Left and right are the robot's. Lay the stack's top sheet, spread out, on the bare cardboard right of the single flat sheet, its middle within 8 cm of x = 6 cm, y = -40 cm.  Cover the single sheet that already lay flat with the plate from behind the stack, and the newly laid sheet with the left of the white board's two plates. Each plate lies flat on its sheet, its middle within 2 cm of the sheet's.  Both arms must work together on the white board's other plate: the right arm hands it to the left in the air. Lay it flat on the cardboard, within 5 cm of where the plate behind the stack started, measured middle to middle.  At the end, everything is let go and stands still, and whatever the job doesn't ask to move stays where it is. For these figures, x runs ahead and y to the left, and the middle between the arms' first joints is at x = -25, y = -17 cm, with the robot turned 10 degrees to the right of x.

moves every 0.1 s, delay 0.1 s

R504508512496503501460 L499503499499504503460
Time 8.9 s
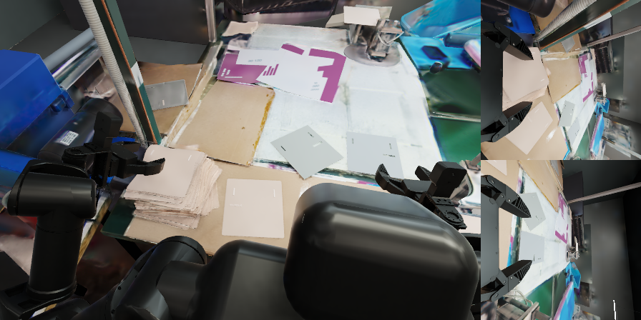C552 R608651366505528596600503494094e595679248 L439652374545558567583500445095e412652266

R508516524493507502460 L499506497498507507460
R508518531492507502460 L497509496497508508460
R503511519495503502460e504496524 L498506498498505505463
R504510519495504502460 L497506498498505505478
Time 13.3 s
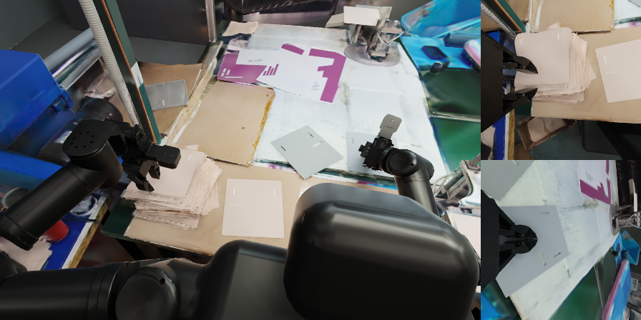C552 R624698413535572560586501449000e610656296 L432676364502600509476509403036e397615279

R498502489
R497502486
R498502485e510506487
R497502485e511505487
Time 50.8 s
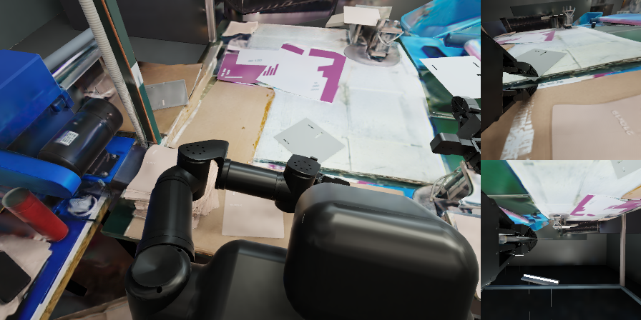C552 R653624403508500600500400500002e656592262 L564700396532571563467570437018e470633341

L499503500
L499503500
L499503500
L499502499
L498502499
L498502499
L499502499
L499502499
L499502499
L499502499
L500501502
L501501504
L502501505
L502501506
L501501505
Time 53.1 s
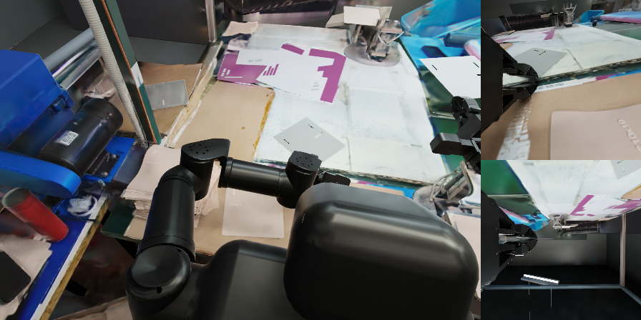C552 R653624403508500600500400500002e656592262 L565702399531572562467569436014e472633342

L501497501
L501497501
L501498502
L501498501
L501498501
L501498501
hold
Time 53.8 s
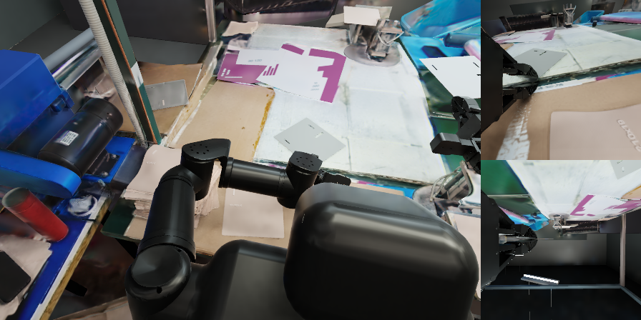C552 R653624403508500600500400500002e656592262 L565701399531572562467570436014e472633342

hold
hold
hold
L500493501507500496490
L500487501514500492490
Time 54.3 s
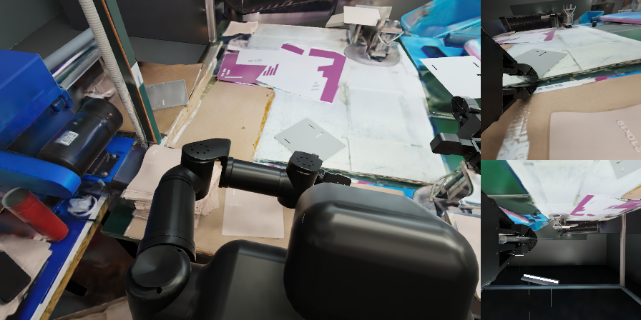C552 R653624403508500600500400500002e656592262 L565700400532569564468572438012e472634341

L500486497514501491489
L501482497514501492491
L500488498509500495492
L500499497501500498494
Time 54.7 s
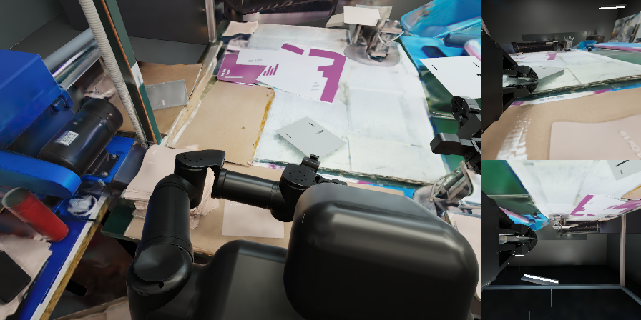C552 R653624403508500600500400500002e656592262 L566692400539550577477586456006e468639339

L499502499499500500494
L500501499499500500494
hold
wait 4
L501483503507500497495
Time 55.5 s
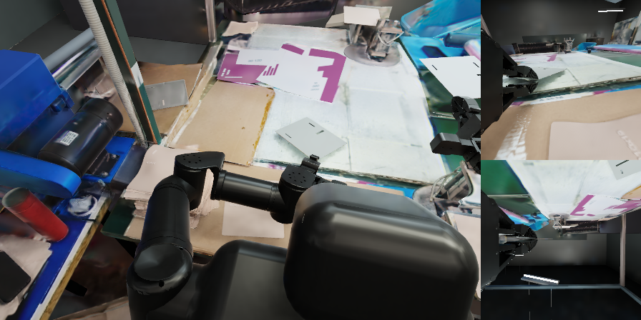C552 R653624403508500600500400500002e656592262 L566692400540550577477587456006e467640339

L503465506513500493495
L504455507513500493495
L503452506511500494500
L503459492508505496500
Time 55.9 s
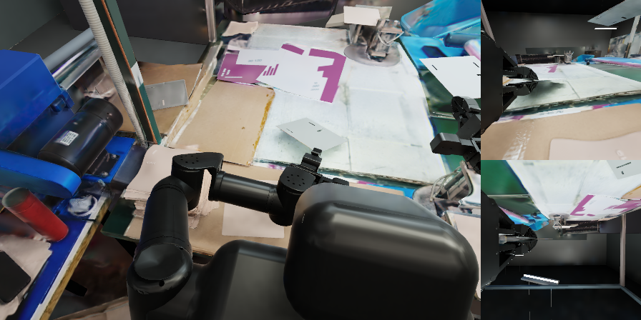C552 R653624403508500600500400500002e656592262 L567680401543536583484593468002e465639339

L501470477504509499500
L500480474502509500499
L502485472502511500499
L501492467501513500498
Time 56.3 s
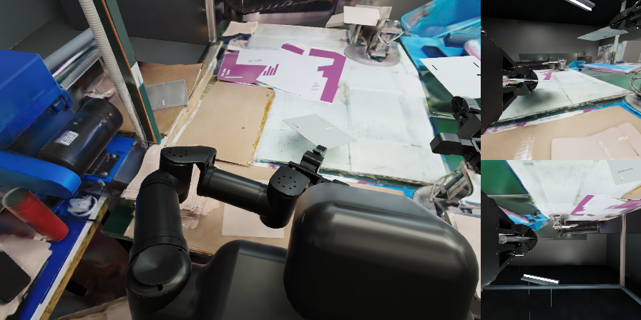C552 R653624403508500600500400500002e656592262 L567670393553532579482595474002e459634340

L500495465500513500499
L501495465500512501498
L501494465501512501498
L501494465501513500498
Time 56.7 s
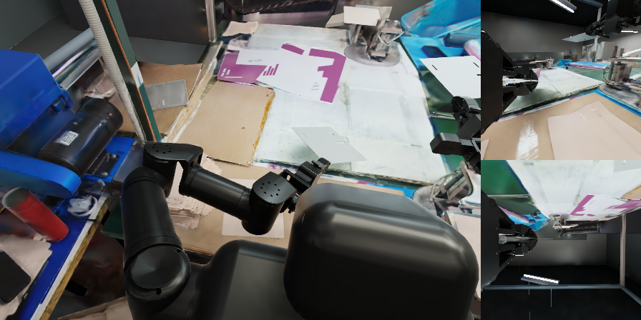C552 R653624403508500600500400500002e656592262 L567670378565534568476594476002e450630339

L500495466500513500499
L500494466500513501499
L500494466501512501499
L500494466501512500499
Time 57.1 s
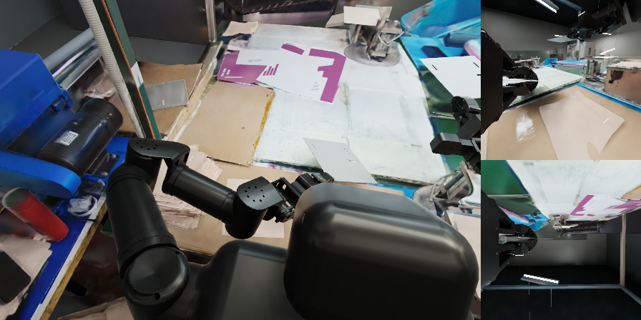C552 R653624403508500600500400500002e656592262 L567670363576536554470593480002e442625338

L501496465500513500498
L500496467500513501499
L500495466501512501498
L500495466501512500499
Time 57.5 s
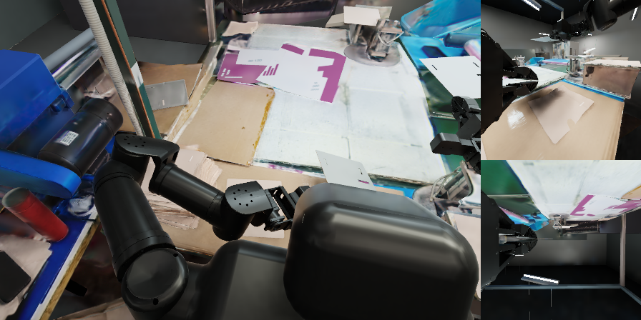C552 R653624403508500600500400500002e656592262 L567669348584539538465592484002e437621337

L500496468500512500498
L500496482501507500498
L501495486501506500499
L501496483500506500499
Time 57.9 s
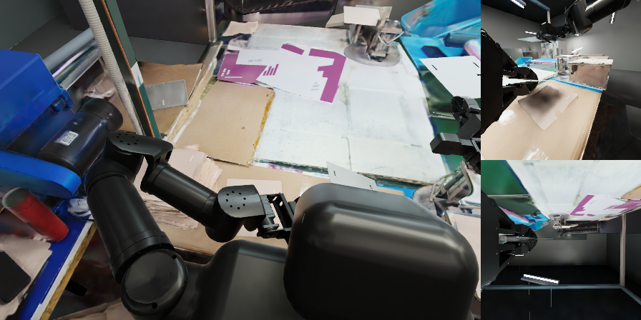C552 R653624403508500600500400500002e656592262 L566669336588540526462592489002e434618336

L500496485501506499499
L501497488501505499499
L501497492501503499499
L501496493501503499499
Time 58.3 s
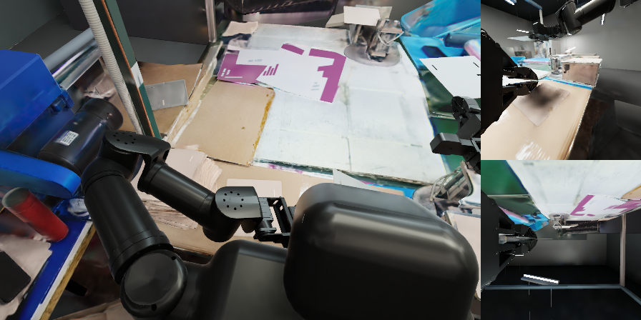C552 R653624403508500600500400500002e656592262 L566669330589541519460591491002e433616335

L501496493501503499499
L501496496501502499499
L501497495501502500498
L501497495501502500498
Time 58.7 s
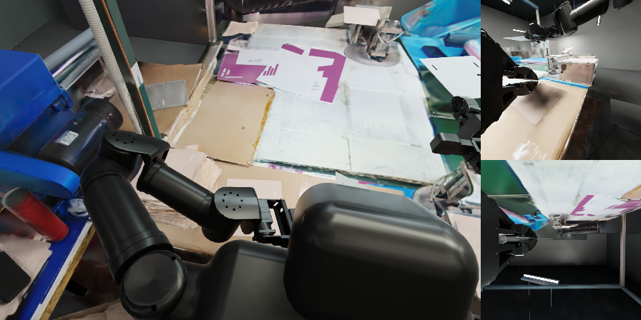C552 R653624403508500600500400500002e656592262 L566669327590541516460591492002e433616335

L501496495501503499498
L501496497
L501497502
L502497503
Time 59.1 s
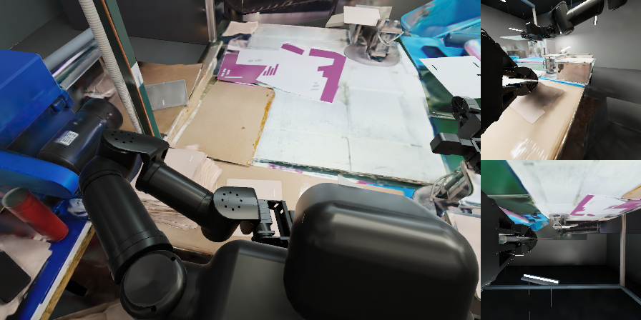C552 R653624403508500600500400500002e656592262 L566669325590541513459591493002e432615335

L502497502
L501497502
L501497502
L501498502
L501499501
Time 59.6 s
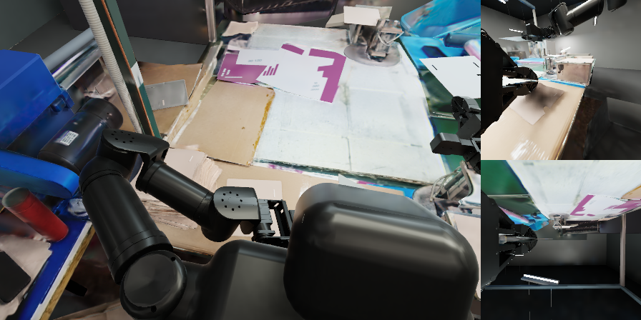C552 R653624403508500600500400500002e656592262 L566669325590541514460591493002e432615335

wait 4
L498512502
L497525503500500501498
L492536500498500508498
L490534497497500513498
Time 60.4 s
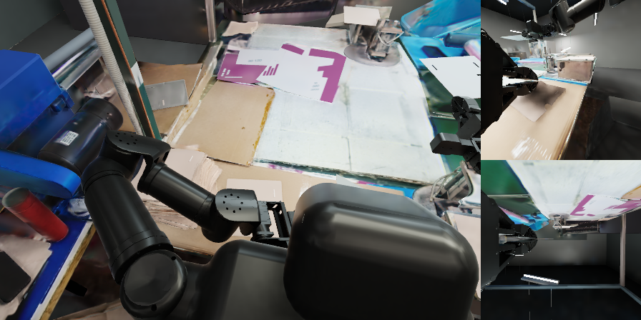C552 R653624403508500600500400500002e656592262 L566674327590542514459591494002e433616335

L489532497497500516498
L489532498497500517497
L493522499498500511500
L495518499498499509495
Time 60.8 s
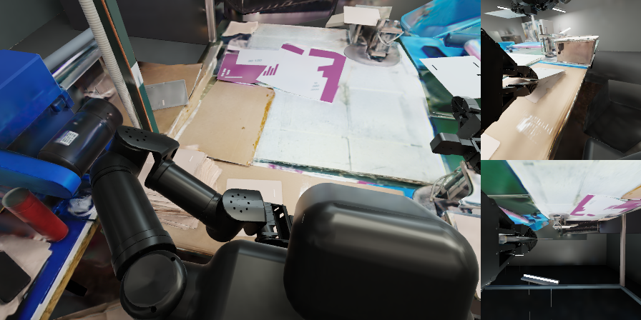C552 R653624403508500600500400500002e656592262 L562685326580559512442581492006e438616338

L494520499497499510494
L495518499498500509494
L495514499499500507493
L496512499498500506492
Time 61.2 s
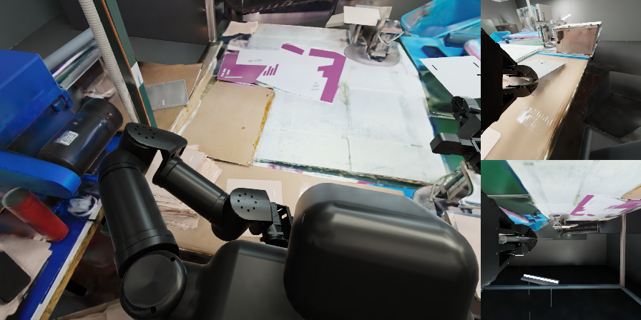C552 R653624403508500600500400500002e656592262 L561691326573567512434574491008e442615340

L496512499498499506492
L496510499499499505492
L496509499499500504492
L496510499498500505492
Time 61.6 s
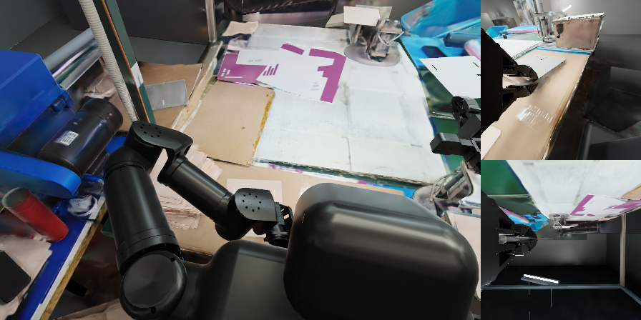C552 R653624403508500600500400500002e656592262 L561693326569571511430570490009e444615341

L496511499498500505491
L496509498499500504491
L496507498499500503515
L496506498499499502515
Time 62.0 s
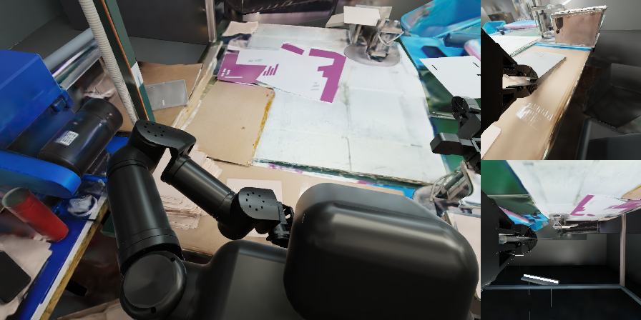C552 R653624403508500600500400500002e656592262 L561696326566574511427567490010e446615342

L497504499499500501512
L499502497499500501505
L499502499
L499501498
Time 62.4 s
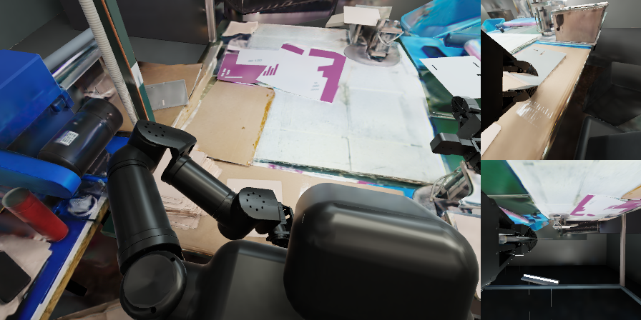C552 R653624403508500600500400500002e656592262 L560697326565575511426566489023e446615342

L499501498
L499501498
hold
hold
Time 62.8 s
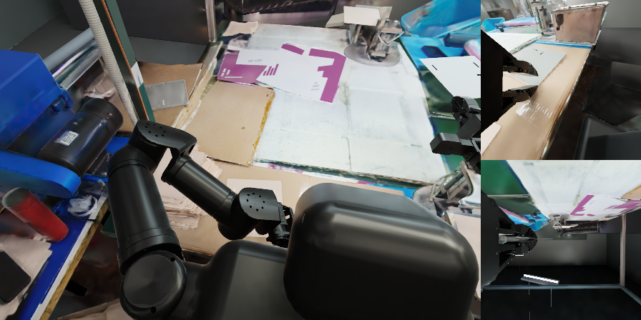C552 R653624403508500600500400500002e656592262 L560697326565575511426566489023e445614341

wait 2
L488492498
L477484496
L481464500500499499500
L489449503
L494454518499492495537
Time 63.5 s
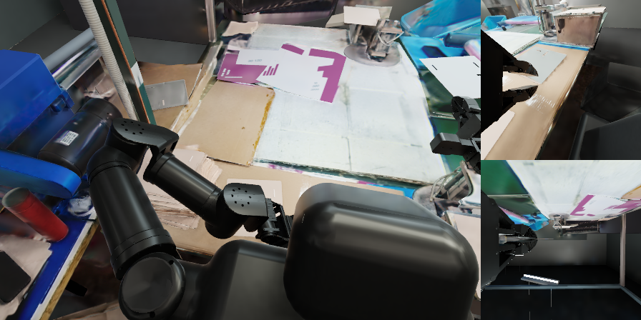C552 R653624403508500600500400500002e656592262 L552688324564576510425565486023e436610338

L493468529498486492537
L491485533496483493527
L492495531495483493510
L492499531496483493500
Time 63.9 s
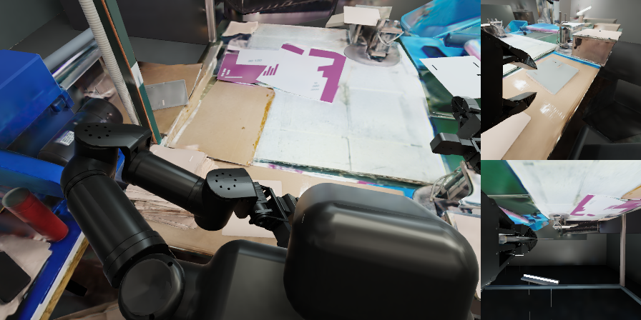C552 R653624403508500600500400500002e656592262 L549677335568571519436570469058e426608332

L491500533496483493500
L492500533495484493500
L491501534495483493500
L491500534496483493500
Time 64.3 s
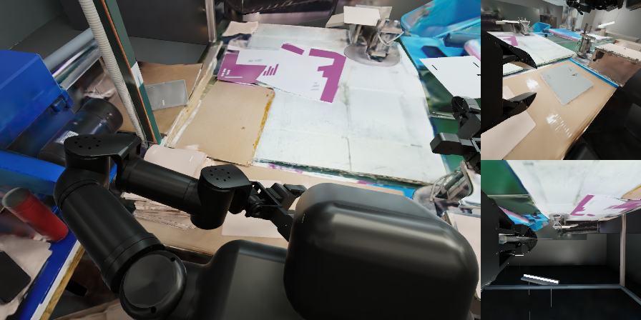C552 R653624403508500600500400500002e656592262 L545677348569565531453573450059e422613328

L491500533496483494500
L491499534495483494500
L492499533495483493500
L491499534496483493500
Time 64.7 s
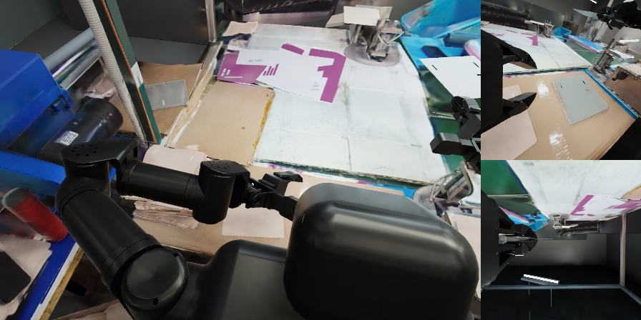C552 R653624403508500600500400500002e656592262 L542677361566562543475572436059e422617327

L491500533496483493500
L491499533496483493500
L491500533495483493500
L491499534496483493500
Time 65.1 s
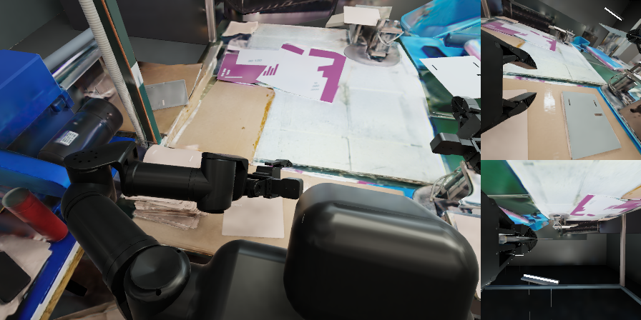C552 R653624403508500600500400500002e656592262 L538677374560559555499569427059e423622327

L491499534496483494500e509507505
L491500533495483494500e510506506
L491498535496483493500
L491499534496483493500
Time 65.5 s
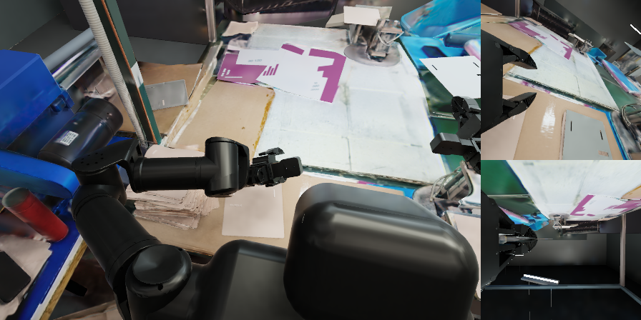C552 R653624403508500600500400500002e656592262 L534677387551557564524562425059e426625328

L491500533495483493500
L491500533495483493500
L490500534496483494500
L490500533495483494500
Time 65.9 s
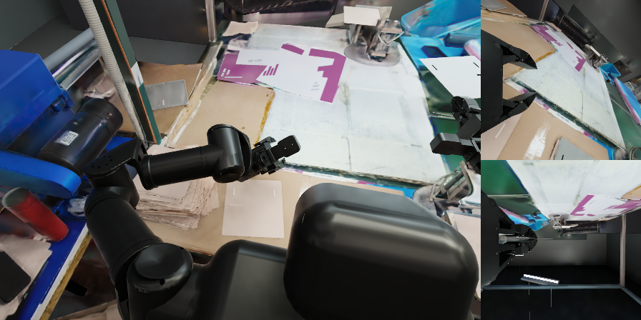C552 R653624403508500600500400500002e656592262 L530677400540558571548553430059e431630330

L490500533495483493500
L489499534496483493500
L490500533495483493500
L491500533495482493500
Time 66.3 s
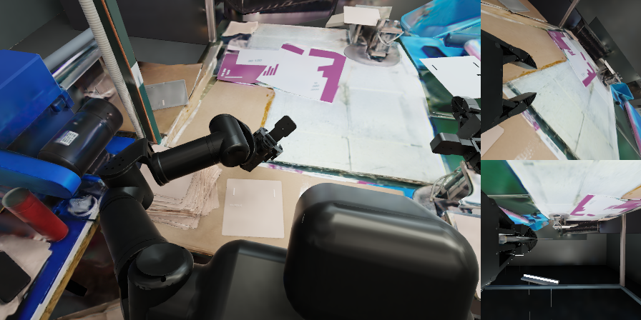C552 R653624403508500600500400500002e656592262 L526677413527560575568543441059e437633333

L490500533495482493500
L490502533495483493500
L489502534496483493500
L490508533496485493500
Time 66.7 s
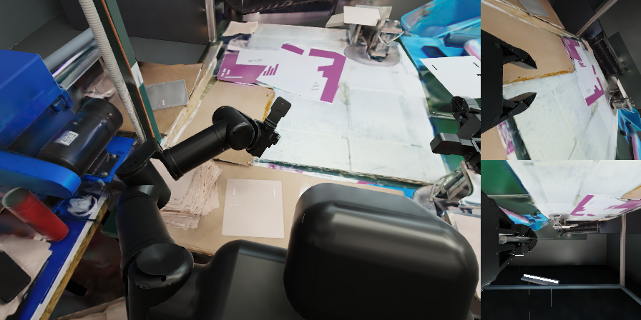C552 R653624403508500600500400500002e656592262 L523678426515563576585531458059e446635336

L490512532496487494500e520497508
L491511527497489496500e517495507
L494512519499494499500
L497515513
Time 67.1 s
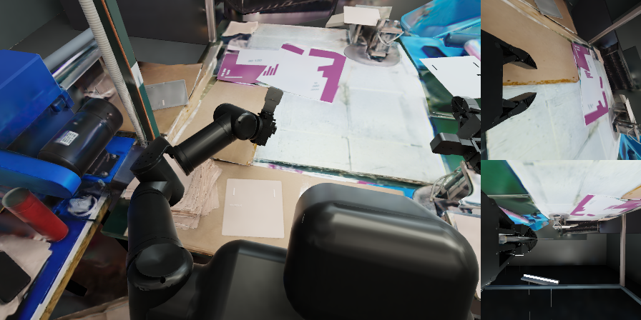C552 R653624403508500600500400500002e656592262 L519683437507566575593523471059e453635338

L496515509
L497511507
L498510506
L499509505
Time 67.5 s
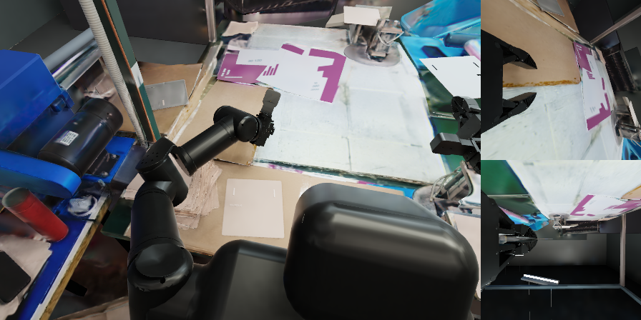C552 R653624403508500600500400500002e656592262 L518688440506566575593523472059e455636338

L498507504
L498506503
L499505503
L500506503
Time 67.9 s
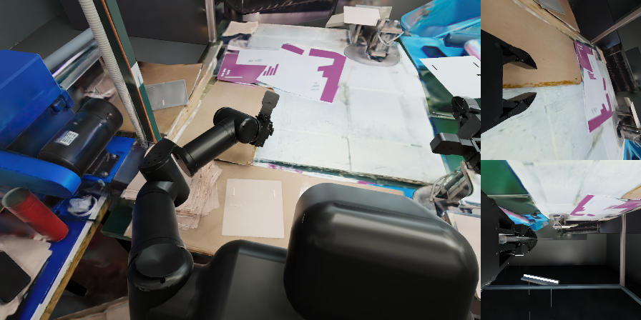C552 R653624403508500600500400500002e656592262 L518691442506566575593523472059e456636339

L499505503
L499504502
L499502501
hold
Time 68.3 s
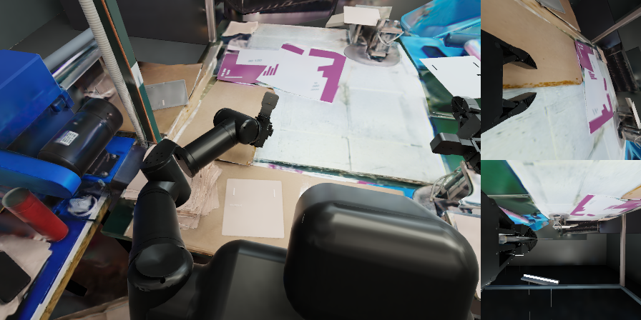C552 R653624403508500600500400500002e656592262 L517692443506566575593523472059e457637339

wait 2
L497506501500499500500
L495511501
L495513499
L497507499
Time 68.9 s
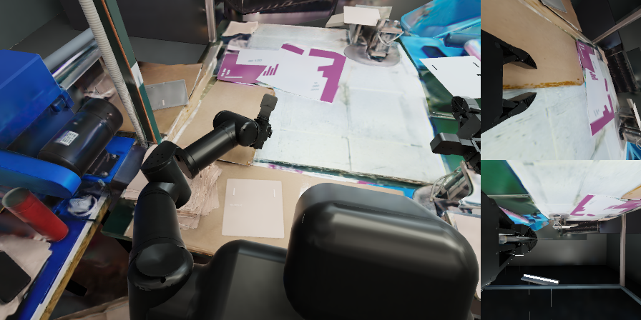C552 R653624403508500600500400500002e656592262 L517695443506566575593523473059e457637338

L498505500
L498505501
L499506500
L500506500
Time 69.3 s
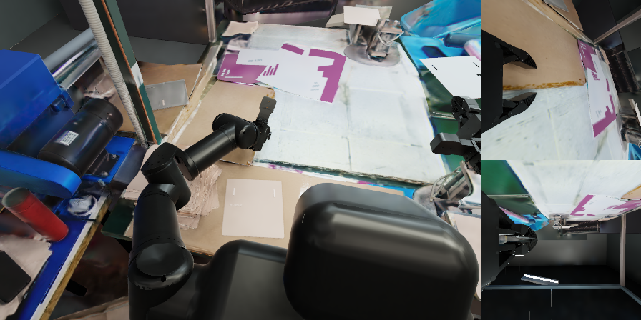C552 R653624403508500600500400500002e656592262 L516697443505566575593523473059e457638338

L501506500
L500504500
L500504500
L500504501
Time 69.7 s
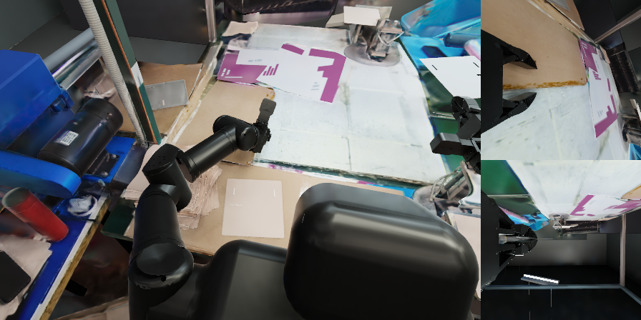C552 R653624403508500600500400500002e656592262 L516699443505566575593523473059e457639337

L500504500
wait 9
L500502499
L500504499
L499503499
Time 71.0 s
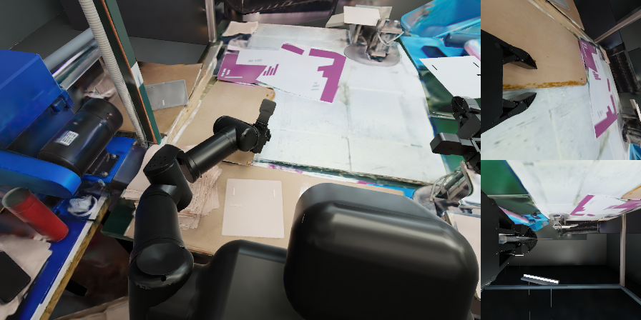C552 R653624403508500600500400500002e656592262 L516699443505566575594523473059e458639337

L499503499
L499503498
L499503498
L499503498
L499503498
L499503498
L499503498
L499503498
L499503498
L499503498
L499503498
L499503498
L499500499
L500498500
L495498501
L492498502
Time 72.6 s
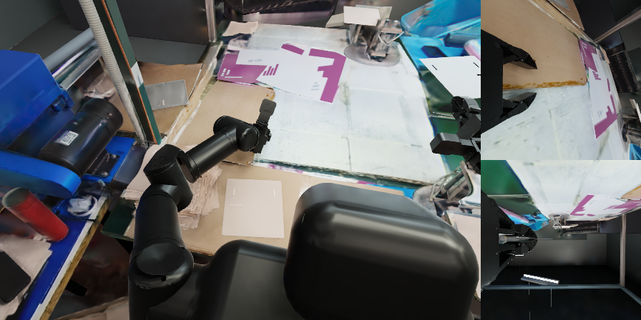C552 R653624403508500600500400500002e656592262 L516699443506566575593523473059e458639337

L490498503
L492498502
L492498502
L492498503
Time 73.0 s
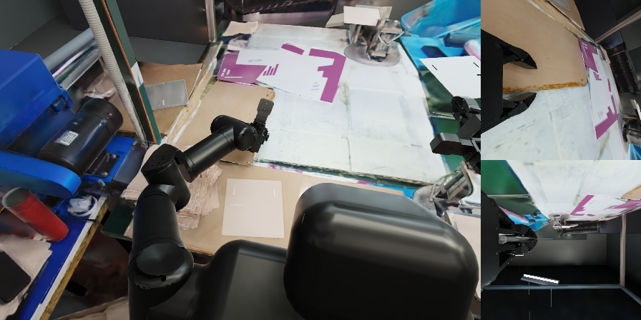C552 R653624403508500600500400500002e656592262 L514700444506567574593522472060e456639337

L490498503
L488498504
L487498504
L489498504
